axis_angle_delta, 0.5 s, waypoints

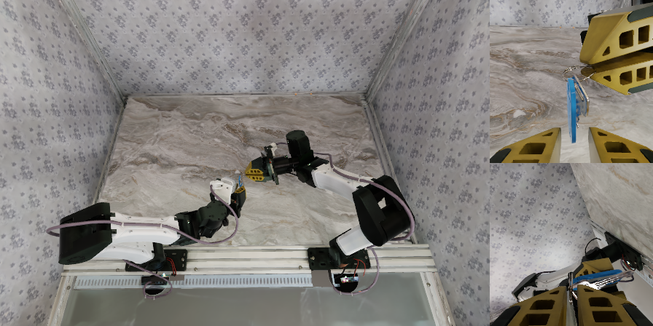R 236 -8 180, -10 97 -22, -38 -24 -89, 5. L 197 25 146, 82 -51 -26, -46 -86 22, 17. Camera -177 0 947, 51 0 -86, -1 -100 -1

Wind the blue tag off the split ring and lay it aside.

right rotation: 0.74 -0.03 -0.67 0.5; gripper: 0.0
left position: 0.3 -0.2 0.0; rotation: 0.63 0.10 0.77 0.8; gripper: 0.9
